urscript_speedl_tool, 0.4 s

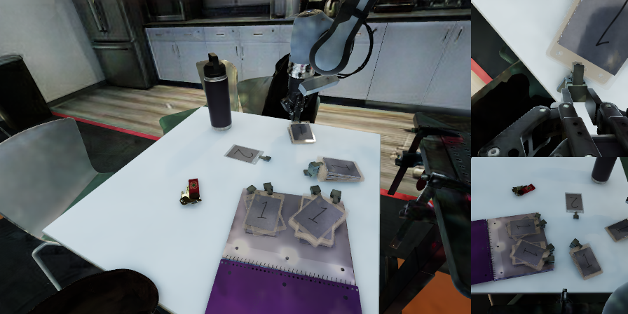R 198 428 793, 0 99 10, -90 5 -44, 20. Camera 467, -5 61 79, 100 7 0

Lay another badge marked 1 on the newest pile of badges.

speedl(in_tool([0.001, 0.000, -0.001, 0.00, 0.00, 0.00]), a=5)
rq_move(149)
